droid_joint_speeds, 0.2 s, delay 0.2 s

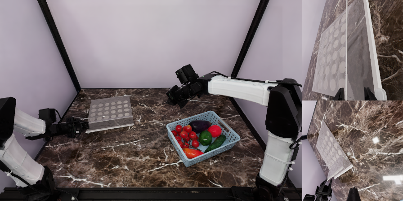R joints 42 107 88 -31 -10 78, 384 -70 172, 40 53 -75, -45 -60 -66, 0. L joints 17 93 28 14 49 96, 335 367 51, 62 -61 -51, -71 -14 -69, 24. Camera -180 8 658, 77 1 -64, 0 -100 -1

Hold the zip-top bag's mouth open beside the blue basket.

[0.00, 0.00, 0.00, 0.00, 0.00, 0.00, 1.00, 0.00, 0.02, 0.01, -0.04, 0.01, 0.02, 1.00]
